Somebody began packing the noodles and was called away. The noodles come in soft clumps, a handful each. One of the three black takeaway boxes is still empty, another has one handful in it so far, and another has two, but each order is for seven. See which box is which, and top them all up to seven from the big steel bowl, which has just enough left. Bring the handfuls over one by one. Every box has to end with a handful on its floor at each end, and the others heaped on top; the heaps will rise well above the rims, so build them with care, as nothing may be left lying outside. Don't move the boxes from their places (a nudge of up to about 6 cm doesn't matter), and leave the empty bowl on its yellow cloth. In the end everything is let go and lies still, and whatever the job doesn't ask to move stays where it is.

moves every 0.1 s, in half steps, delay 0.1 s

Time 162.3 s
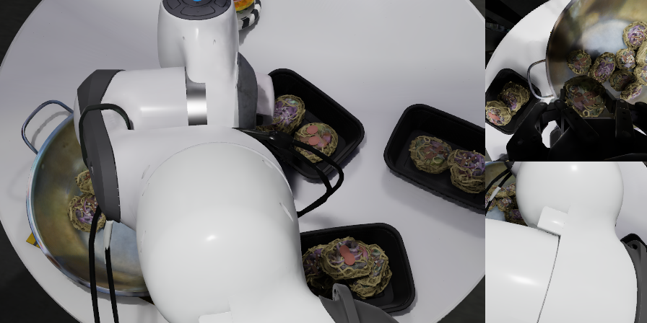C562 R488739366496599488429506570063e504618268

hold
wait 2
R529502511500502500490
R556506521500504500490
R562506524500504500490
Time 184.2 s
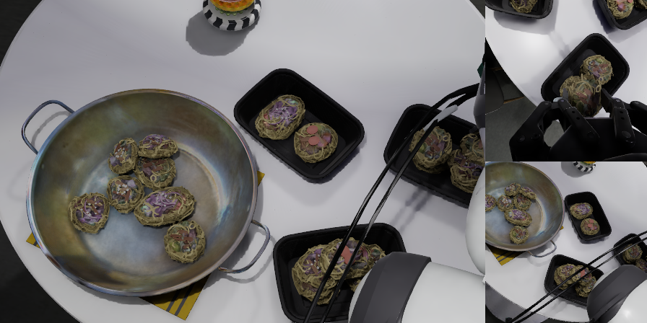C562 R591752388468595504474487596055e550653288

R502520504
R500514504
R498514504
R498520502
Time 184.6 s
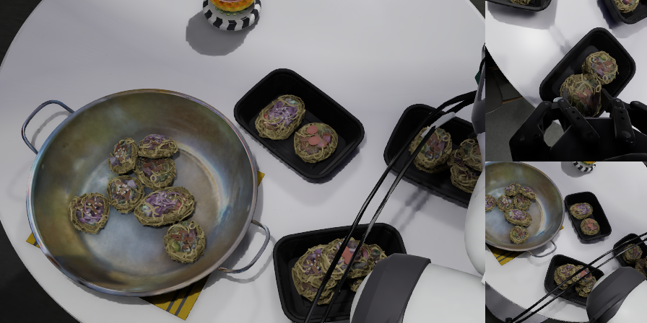C562 R591757388468595505474487596055e551656289

R500516502
R498508504
R498508504
R498514504
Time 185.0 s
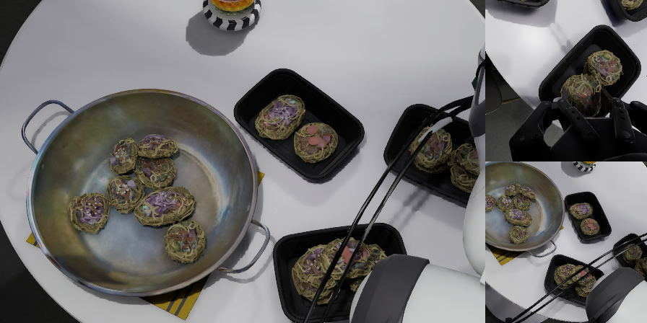C562 R591760388468595505474487596055e551657289

R498516502
R498508504
hold
hold
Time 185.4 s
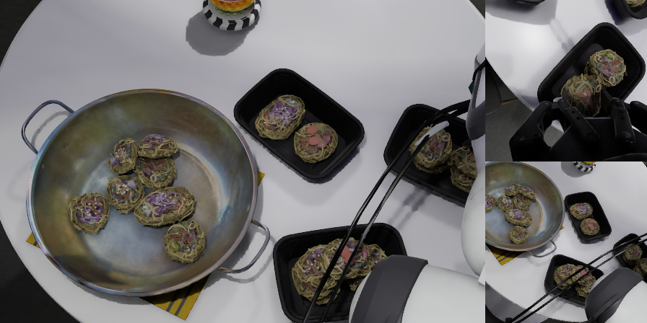C562 R591762388468595505474486596055e551658289

hold
hold
hold
R500500500502498500514
R500500500502498500513
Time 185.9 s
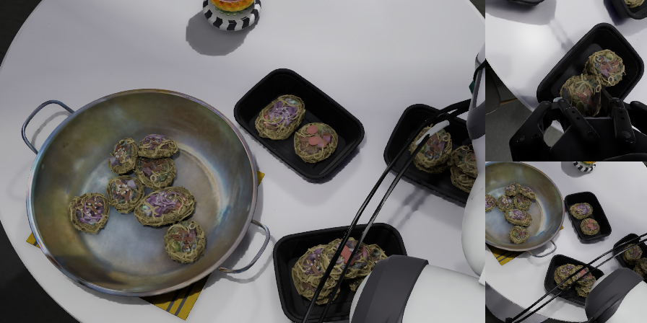C562 R591762388467594505474486596055e551658289

R500498500500500500513
R498498500500500500506
R500480498
R502462496
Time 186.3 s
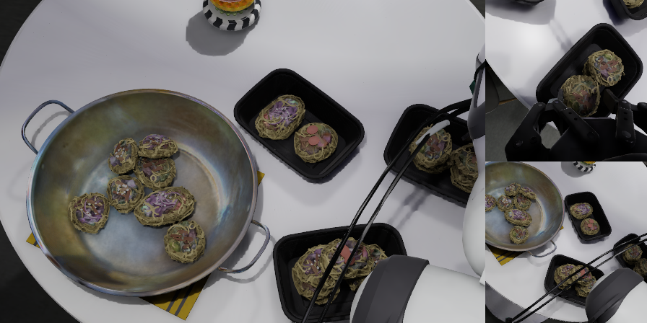C562 R591761389467594506474485595068e551657289

R500434496
R497422494
R459430492
R425444489498500496500
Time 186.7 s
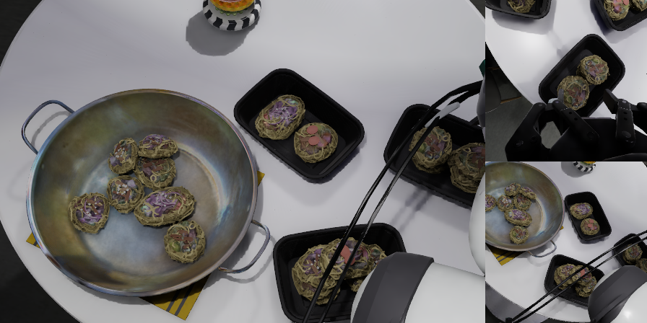C562 R589748388467594506474485595067e549650287

R410474492499500494500
R424494493499500492500
R441506490
R467502493
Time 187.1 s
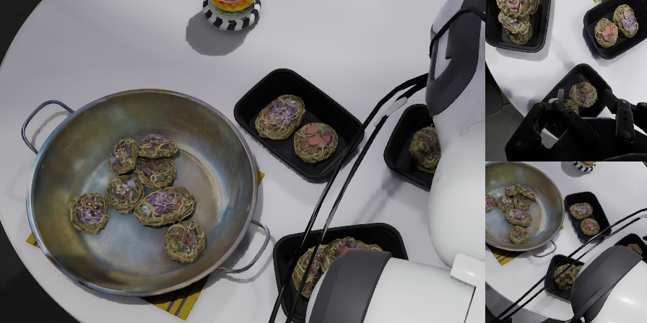C562 R572742387469595505473486595067e540638284

R456494496500500496500
R446496495499500494500
R426500493499500492500
R452498497
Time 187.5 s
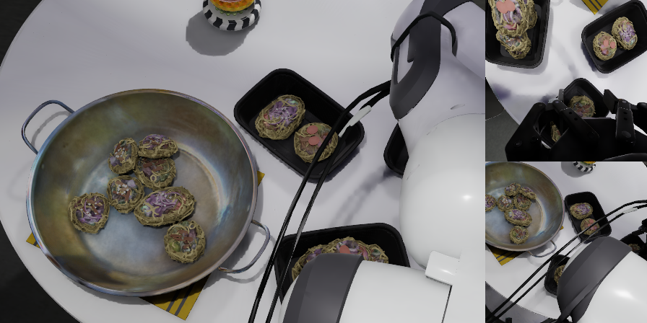C562 R561742386472596504472488595067e535633282

R464498495
R457498492498500496500
R426498495499500494500
R448498497501500494500
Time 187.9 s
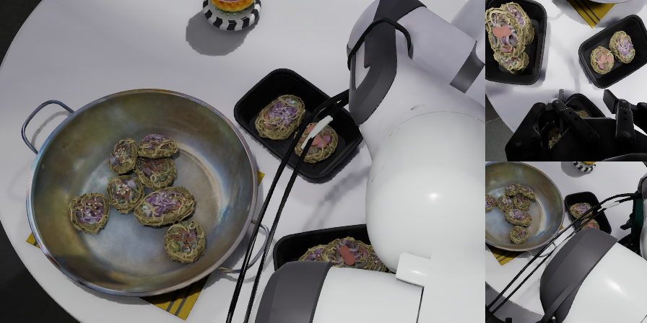C562 R550741386474597504472489595067e530630280

R462500494500500496500
R461498492498500496500
R426494497499500492500
R448498499501500494500
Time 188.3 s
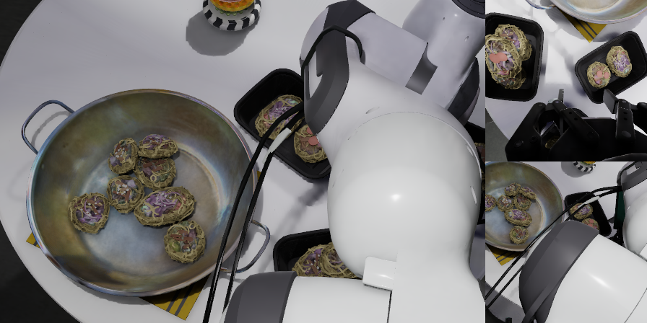C562 R539741385477597503471490595067e524626278

R462500494501500494500
R461498492
R426494495499500494500
R450498497501500494500
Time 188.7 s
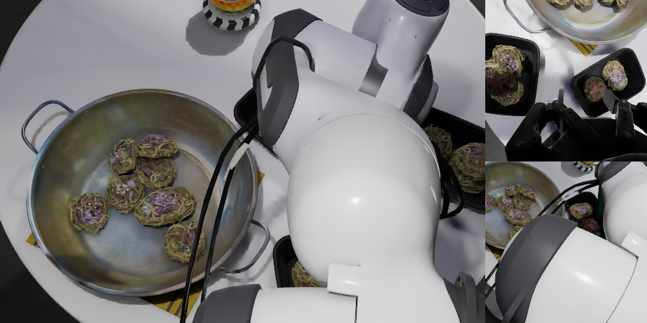C562 R527740384480598503471491595067e519624276

R464500497501500494500
R458498496501500494500
R426494495499500494500
R450498497
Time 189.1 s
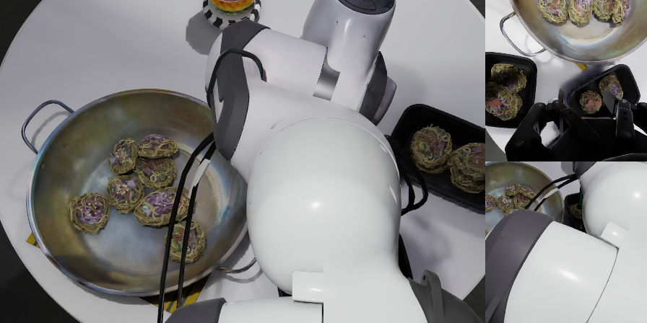C562 R515740383484599503471492595067e515623275

R466500497500500496500
R460498498501500494500
R434496496499500494500
R430496497499500494500
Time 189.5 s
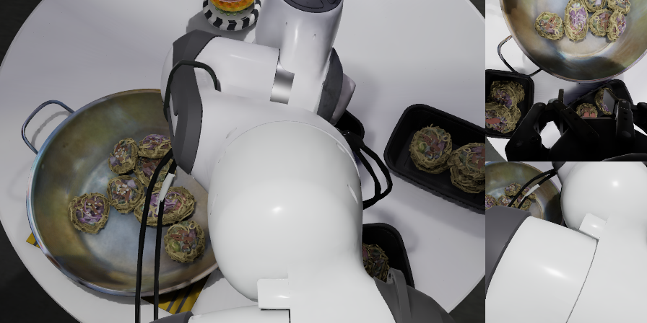C562 R507739383486599502470493595067e511622274

R446498499501500494500
R458498500
R448498497501500494500
R446498497
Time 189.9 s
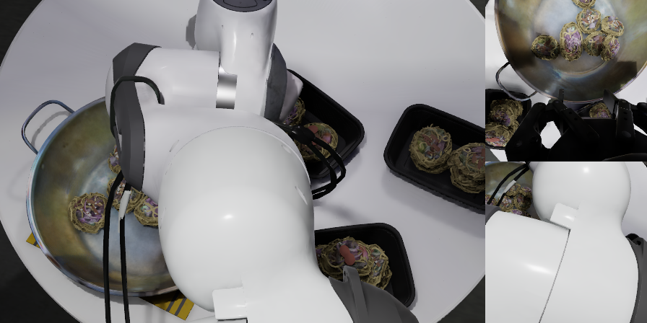C562 R493739382489599502470495595067e505622273

R436496498499500494500
R438498500
R452498501498500496500
R454498500500500496500
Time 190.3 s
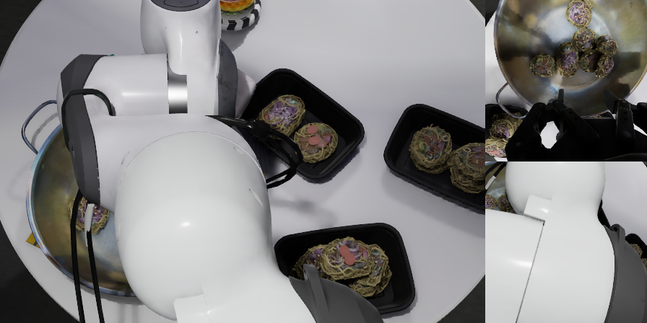C562 R479738381492600501470496595067e500623272

R454498498
R456498500
R464498503498500496500
R470498501
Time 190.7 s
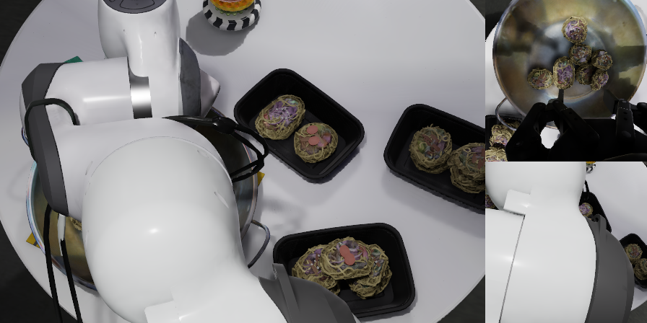C562 R470738380494600502470496595067e497624272

R478498502
R486500501
R488500503
R482500500
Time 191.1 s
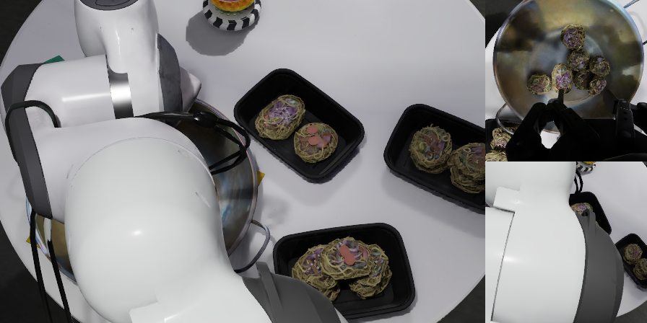C562 R464737380495600501470497595067e495625272

R486500501
R492500501
R490498503
R486500501
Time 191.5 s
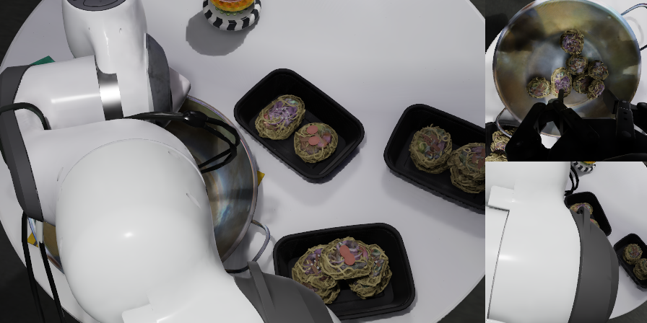C562 R461737380495600501470497595067e494625272

R486500501
R494500501
hold
hold
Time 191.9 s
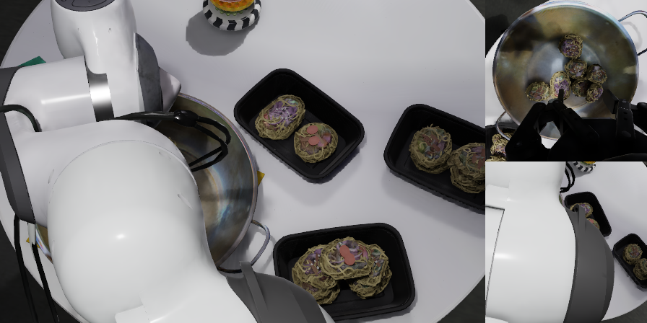C562 R459737380495600501469497595067e493626272

hold
hold
hold
hold
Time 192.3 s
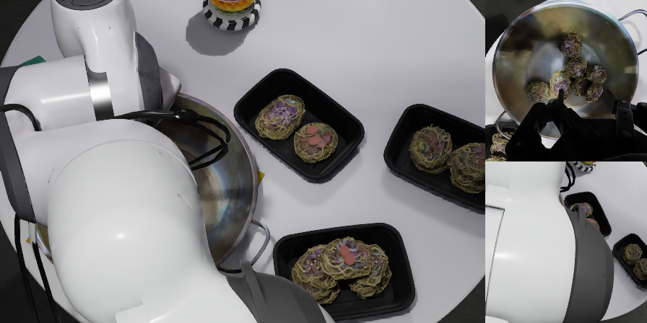C562 R459737380495600501469498595067e493626273

hold
R485524493500498500521
R467548483500496504521
R467544485500496504517
R471540487501494506508
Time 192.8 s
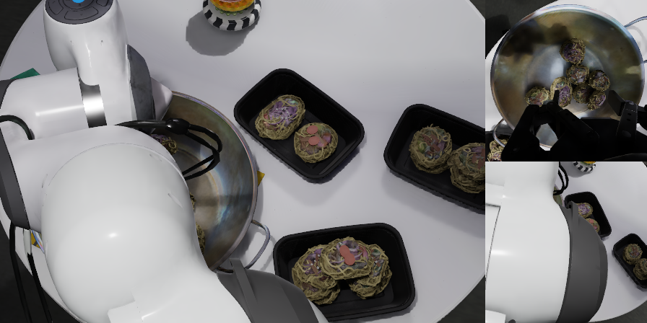C562 R456742378495600500468498595080e492627273

R469536485501492508500
R462552478501490510500
R464556480501492508500
R473546489499494508500
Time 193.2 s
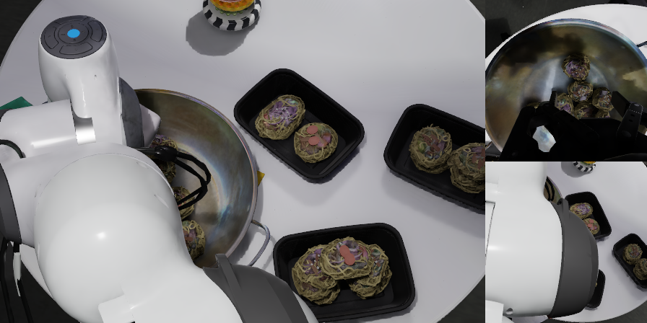C562 R450751375491600500463497593088e490630275

R477542492499494506500
R482544494499496506500
R484544496502496504500
R488538499
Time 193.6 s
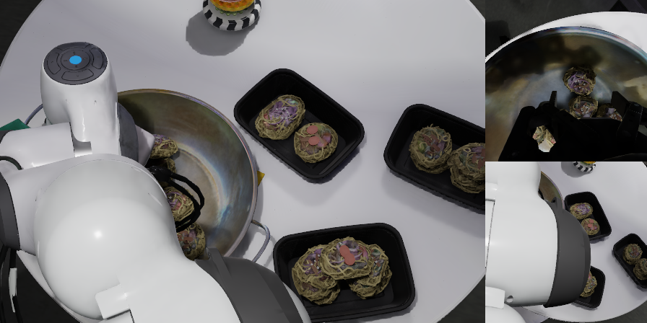C562 R445762372487599499459496591088e489635278

R492532501
R494520501
R494516501
R494516499
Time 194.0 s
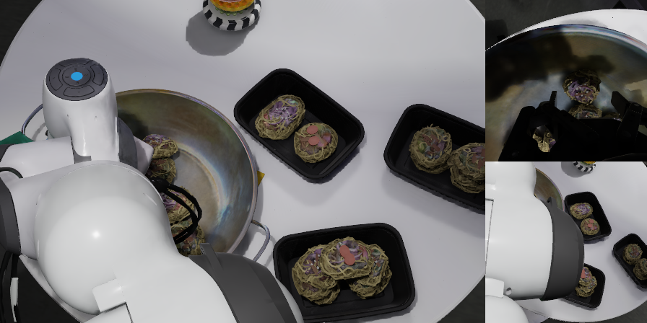C562 R443768372487599499459495591088e487638280

R496520502
R498514502
R496510502
R496510500
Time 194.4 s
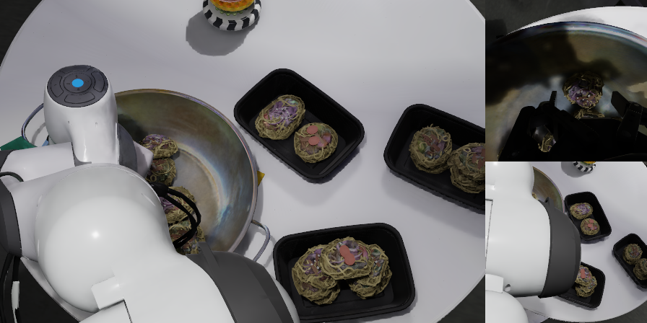C562 R443771372487599499459495591088e487640281

R496514500
R496514502
R496506502
R496502502
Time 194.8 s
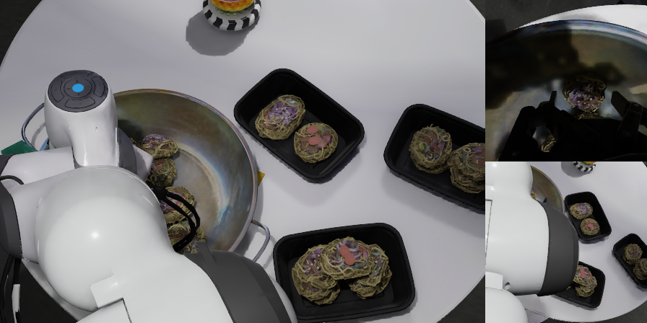C562 R443774372487599499459495591088e486641282

hold
hold
R498500500500500502460
R498500500500500502460
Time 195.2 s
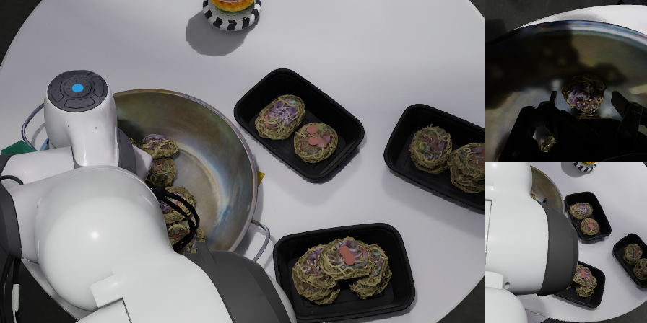C562 R442774372486599499459495591086e486642282

R500500500500500500460
R500500500500500500460
R500500500500500500460
R500500500500500500460
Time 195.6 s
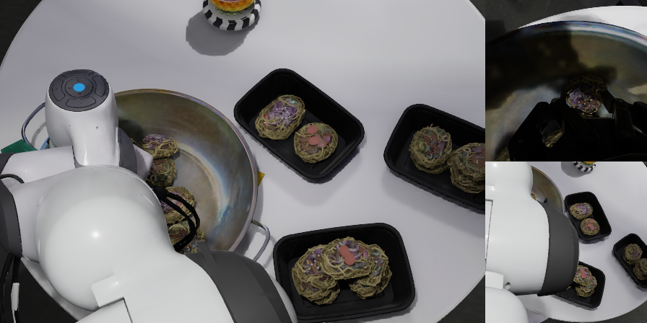C562 R442773372486599499459495591060e486642282

R500498500500500500460
R500496500500500500460
R502486498500500500460
R502478498
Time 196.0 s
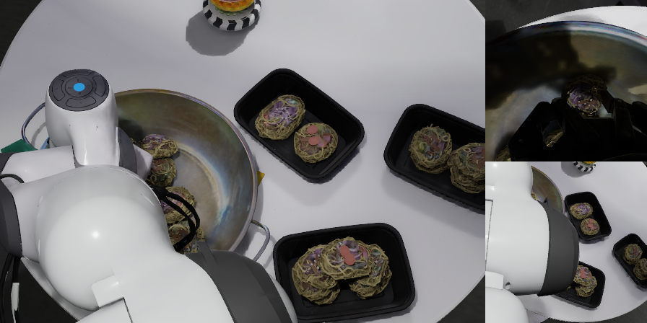C562 R442773372486599499459495591059e486641282

R502464496
R504458496
R510444497
R516434498500502496490
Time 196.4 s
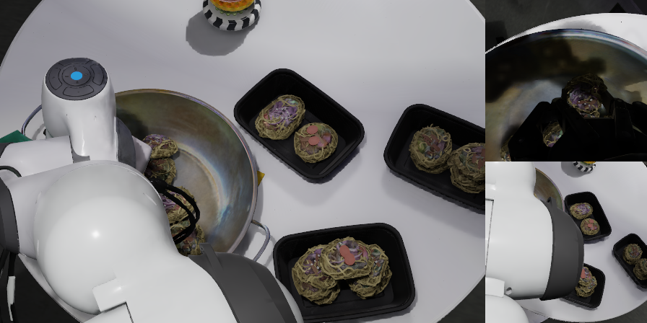C562 R442766372485599500459494591059e488637280

R542424502499504494490
R562424506499504492490
R579430512499504492490
R581436512499502492490
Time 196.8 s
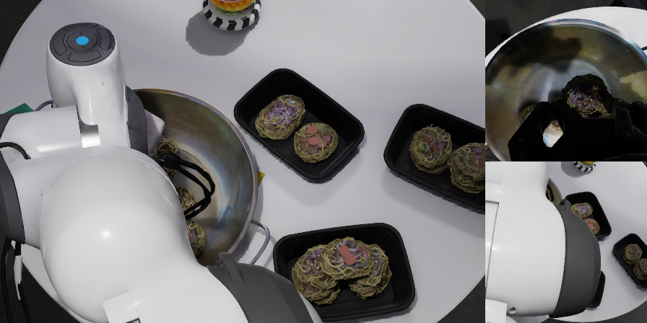C562 R449753374488599500460496592059e491630275

R581438510499502492490
R581436510501502494490
R548462503
R514488497
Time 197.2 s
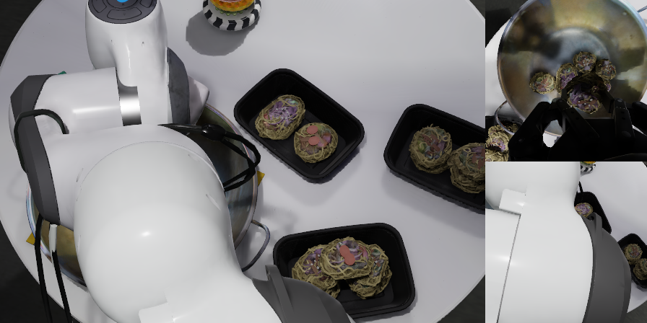C562 R468739377493600500462497593059e496624271

R492508497
R498502502
R504496500
R504496498
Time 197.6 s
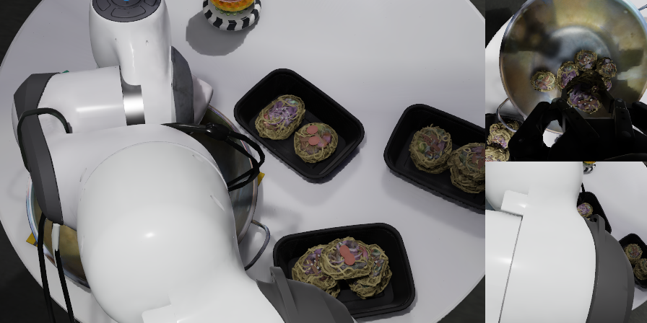C562 R468739377494600500462497592059e497623271

hold
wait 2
R530500505
R559502512500502498490
R567502512
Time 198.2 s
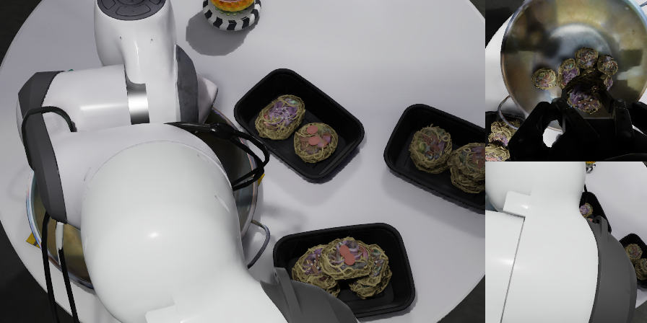C562 R469738377494600500462498592059e497623271

R561502512
R557502511
R571502515500502500490
R547502511
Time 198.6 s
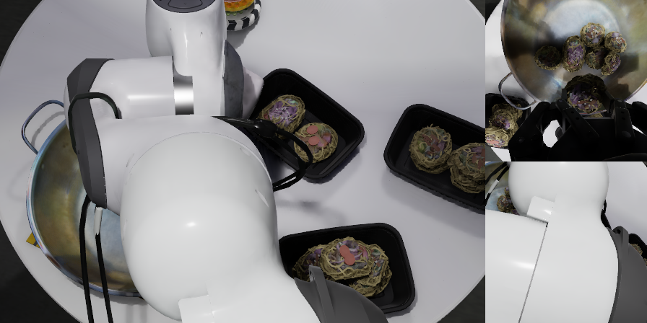C562 R486739380495600500463498593059e502622272

R539502510
R549504513
R575504517498502500490
R551502511
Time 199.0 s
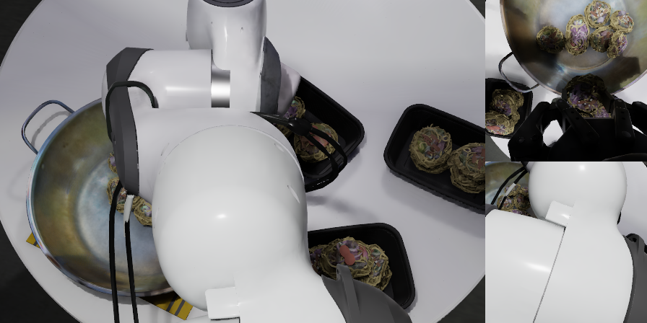C562 R495739381496600500464498593059e504623273

R537500512
R547502512500502500490
R577504517
R551504513
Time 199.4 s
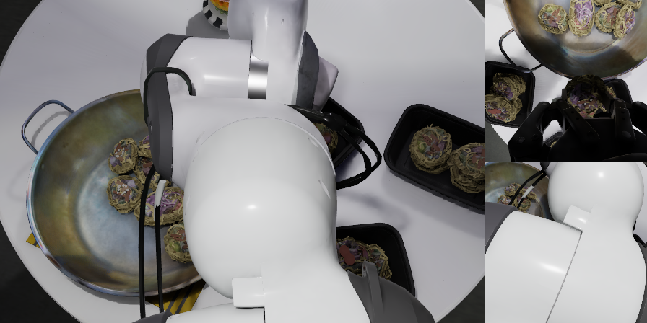C562 R509739384496600499465499594059e508624275

R539502512500500500490
R547502512
R575502517500502498490
R553502513
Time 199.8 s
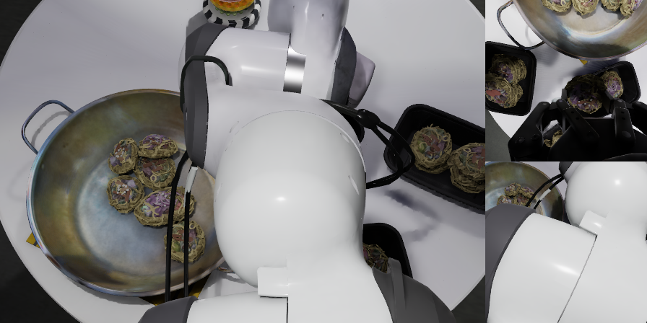C562 R521740386497600500466499594059e511625277

R541502514
R549502515500502500490
R575504517
R551504511
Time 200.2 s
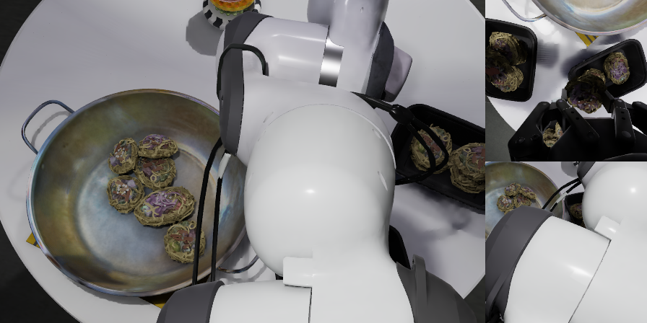C562 R533740389498600500468500595059e515628280

R539502512500500500490
R547502514
R571502517500502498490
R575504517
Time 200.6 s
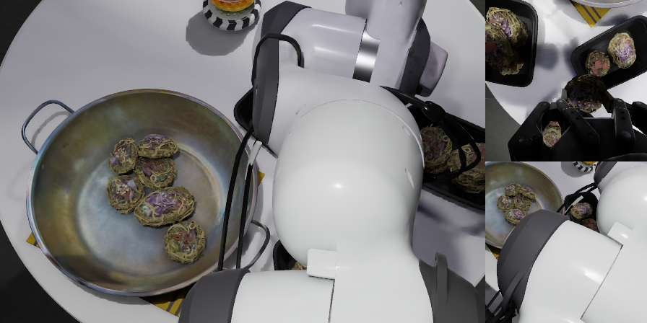C562 R544740391499600500468500595059e519631282

R563502518
R547502514500502500490
R553504513
R559504514
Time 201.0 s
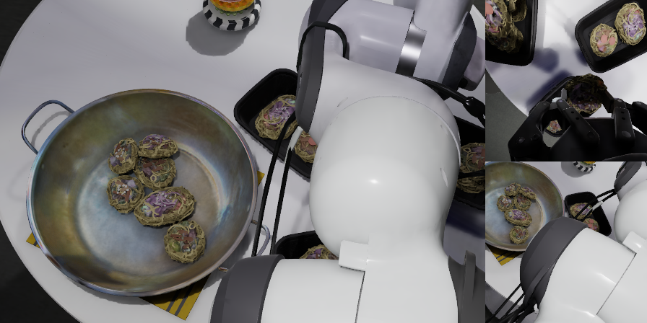C562 R557741393500600500470500595059e524635285

R545502512
R541508512
R539512514500500500490
R551528515
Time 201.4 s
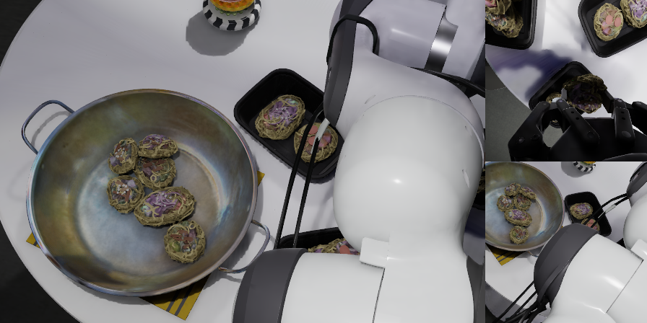C562 R566741395500600500470500595059e527639287

R551536511
R527540511
R515540509500502500490
R509540507
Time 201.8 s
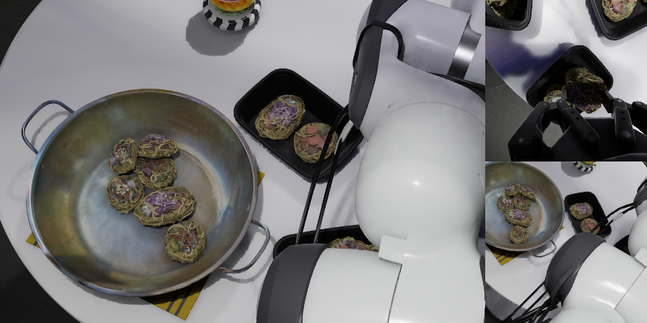C562 R575749397500600499470501596059e532646291

R507538507
R503522506
R502518504
R500518502
